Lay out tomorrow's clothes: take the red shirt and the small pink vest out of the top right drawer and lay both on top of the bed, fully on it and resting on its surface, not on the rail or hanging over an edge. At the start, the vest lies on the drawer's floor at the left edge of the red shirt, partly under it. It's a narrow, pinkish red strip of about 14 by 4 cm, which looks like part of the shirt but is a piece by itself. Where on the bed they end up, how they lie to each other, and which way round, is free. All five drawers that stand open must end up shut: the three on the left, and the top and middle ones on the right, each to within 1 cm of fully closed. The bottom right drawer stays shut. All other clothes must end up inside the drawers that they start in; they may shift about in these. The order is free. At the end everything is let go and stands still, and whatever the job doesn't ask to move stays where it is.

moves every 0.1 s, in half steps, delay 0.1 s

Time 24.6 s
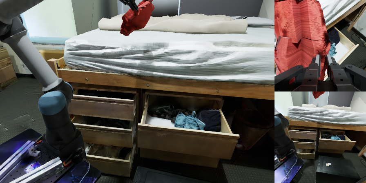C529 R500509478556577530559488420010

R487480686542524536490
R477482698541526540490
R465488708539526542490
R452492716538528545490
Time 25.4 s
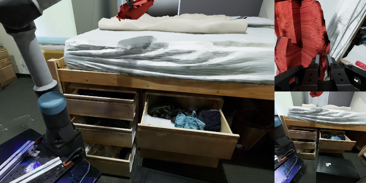C529 R492506525537581546537532413010

R383518717522528549490
R374522709520528547490
R366524698516528546490
R360528685513526544490
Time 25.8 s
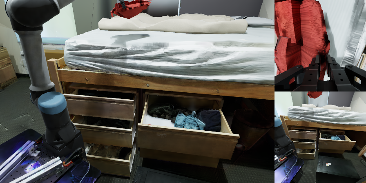C529 R479508551526582550518547414010

R359530671511524541490
R363530654508522539490
R370528634505520534490
R381526614505518530490
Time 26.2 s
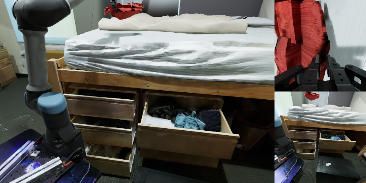C529 R462512572517584552500553415010

R396524596502516526490
R415520575501512520490
R438514555500508514490
R461508535501506508490
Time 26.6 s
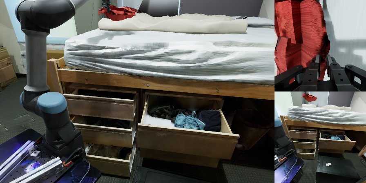C529 R449515584510585552489553416010

R479504520
R490502512
R497500507
R499500506
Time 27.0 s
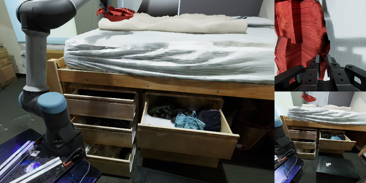C529 R446516587509585552485553416010

R501500504
hold
hold
R496508499
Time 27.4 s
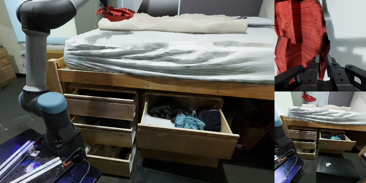C529 R445516587509585552485553417010

R491520497
R487532496
R483538495
R481540493
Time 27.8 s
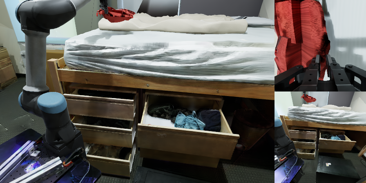C529 R445518588509585552485553417010

R479540493
R481538493
R483528493
R485526492
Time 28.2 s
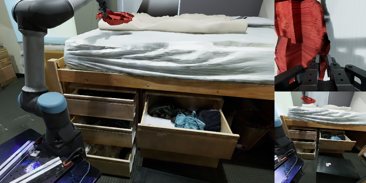C529 R443523588509585552485553417010

R487524492
R487522492
R487522492
R487520492
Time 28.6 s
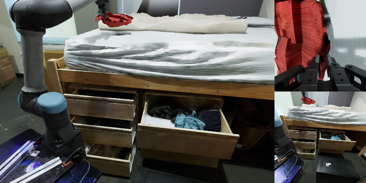C529 R441527587509585552485553417010

R489518492
R489516494
R491514493
R491512493
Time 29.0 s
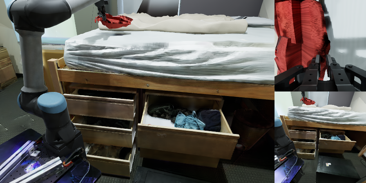C529 R440530587509585552485553417010

R491512493
R491510493
R493508493
R493506493
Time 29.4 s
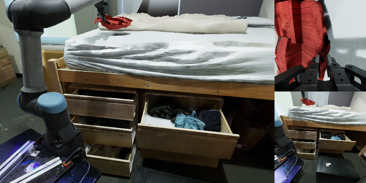C529 R440531587509585552485553417010

R493506493
R493506493
R493504493
R495504493
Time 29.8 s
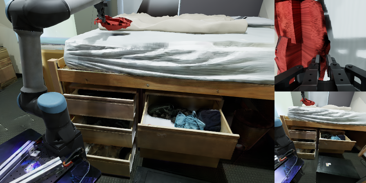C529 R439533587509585552485553417010

R495504493
R495504495
R495504495
R495504495
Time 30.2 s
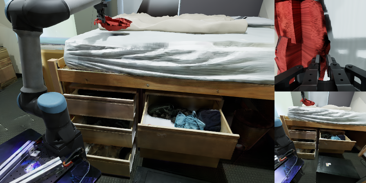C529 R439534587509585552485553417010

R495504493
R495504493
R495502493
R495500495500500500540
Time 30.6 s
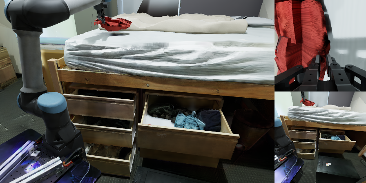C529 R438534587509585552485553417010

R495500495500500500540
R497498494500500500540
R497498494500500500540
R497498496500500500540
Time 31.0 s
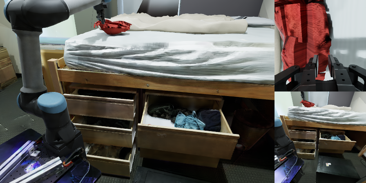C529 R438535586509585552485553417026

R500500498500500500540
R500500498500500500537
R500502500500500500535
R500502500500500500528
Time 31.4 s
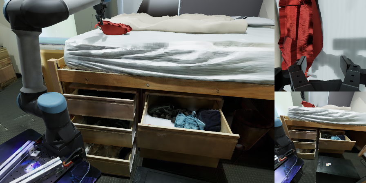C529 R438534586509585552486553417063

R502502502500500500516
hold
hold
hold
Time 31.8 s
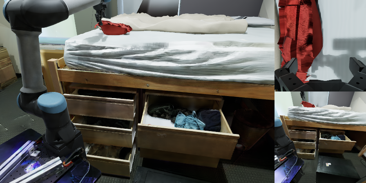C529 R438534586510585552486553417085

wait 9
R512504488498498498500
R550516456497496494500
R600538407494494487500
R647562347490492477500
R681588291487488470500
R647574320490490475500
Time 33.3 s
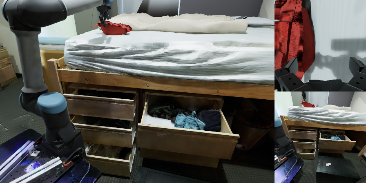C529 R448539577512585551490552415085

R645592292487488472500
R632604276485488472500
R598586318488490478500
R587594310486490478500
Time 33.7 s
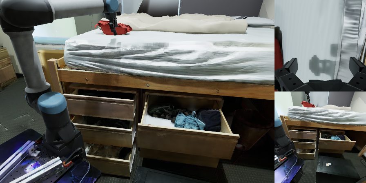C529 R467549553520586547500548412085

R565590325487492480500
R549578354489494484500
R530558394492496489500
R516536435495496493500
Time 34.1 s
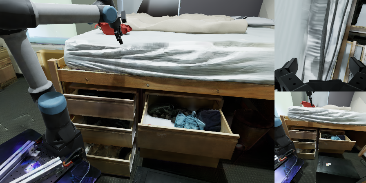C529 R477560532526586543507543410085

R506520465
R501508482
R498504490
R497502494
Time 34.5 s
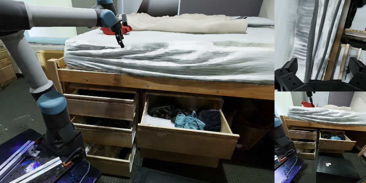C529 R479563527527587542509541409085

R495500497
hold
hold
hold
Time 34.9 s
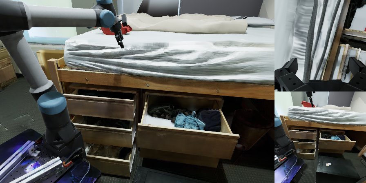C529 R478563526527587542509541409085

R502502502
R510510500498498498500
R524524500494492499500
R540542500489486498500
R558562497485480496500
R576580494481472495500
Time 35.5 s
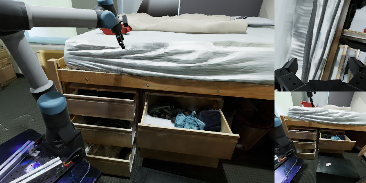C529 R480565526527587541512539409085

R589596490477466494500
R601614486472460492500
R612630478470454493500
R619644471470450493500
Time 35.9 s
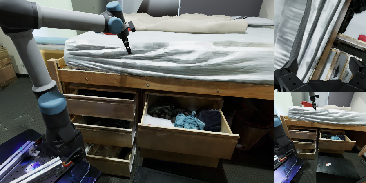C529 R490576525524590536525531408085

R624658464469446495500
R624670454469442497500
R623680446469438499500
R619688436472434501500
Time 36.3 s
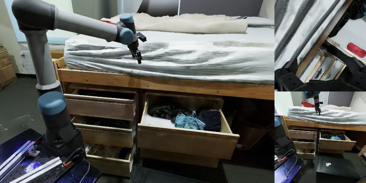C529 R504594521519594530546518413085

R614694429472432502500
R609698422474432504500
R600700415477432506500
R589698411481432507500
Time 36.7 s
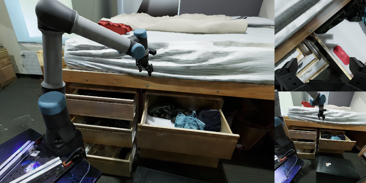C529 R517616513511597523568509427085

R578694408483432509500
R566688408485434508500
R556682408489438510500
R545670412491442509500
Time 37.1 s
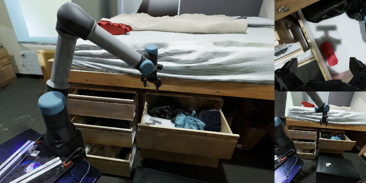C529 R527639502503598517585507448085

R535658415494446511500
R526644423496450511500
R519628430498456511500
R515608441499462508500
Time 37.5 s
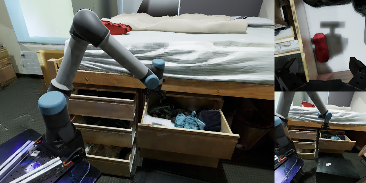C529 R531658492495599514595509469085

R510588452499470506500
R506564465499480504500
R504542477498488502500
R504526487500492502500
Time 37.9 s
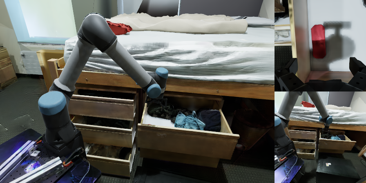C529 R532668486491599513598511482085

R503518491
R501512496
R502510498
R500506498
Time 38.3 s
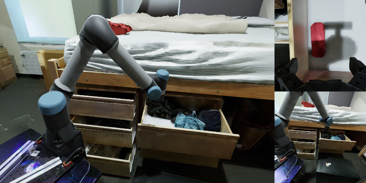C529 R533670485490599513598512485085

R500504500
hold
hold
hold
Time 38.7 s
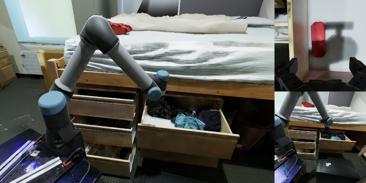C529 R533671485489599513598512485085

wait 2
R507522505
R518586513498502500500
R526670524
R523746533496500501500
R517716528
R504730526
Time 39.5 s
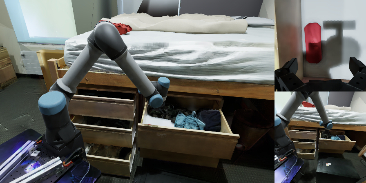C529 R536687487489599512598512484085

R493692519
R490642514
R491592508
R493552505
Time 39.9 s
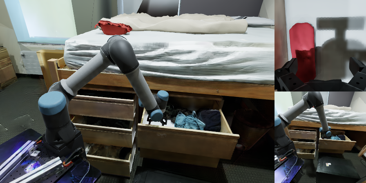C529 R536711490489599511598512484085

R494526503
R496512503
R496506501
hold
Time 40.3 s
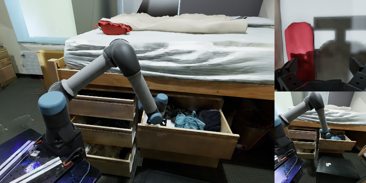C529 R536715490489599511598512484085

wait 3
R500510500
R500522500
R500534500
R500542500
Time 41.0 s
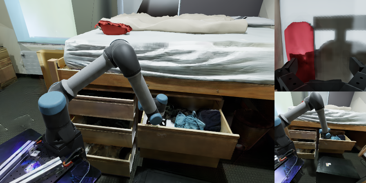C529 R535717490489599511598512484085

R502538500
R502528500
R502518500
R502510500
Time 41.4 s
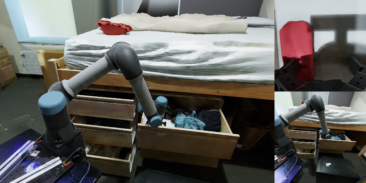C529 R535721490489599511598512484085

R502506500
R514502498499500496500
R526502496499502492500
R536500494498502490500
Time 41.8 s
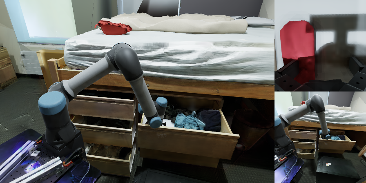C529 R535722490490599511598512485085

R543498491498502490500
R547498490498502490500
R547496488496502490500
R537496490497502492500
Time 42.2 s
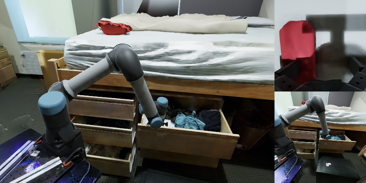C529 R540722489494599510598508484085

R525496492
R515484495
R508472497
R506462497
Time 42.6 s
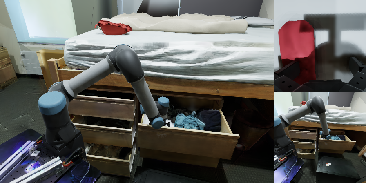C529 R543722489496600509599505484085

R504452497
R504454497
R502460498
R502466498
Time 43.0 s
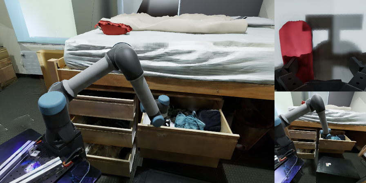C529 R544718489496600509599505483085

R492474499
R484480501
R476484502
R474486504502500500500
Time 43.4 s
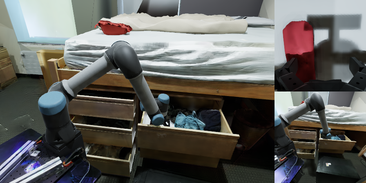C529 R543716489496600509598505483085

R474486504
R474486504
R477486506
R479486505
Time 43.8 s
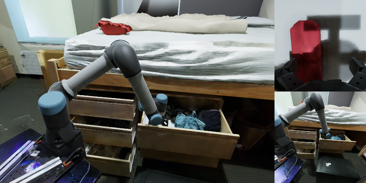C529 R540716489496599509598505483085

R481488505
R483488505
R485488505500498500500
R486488504
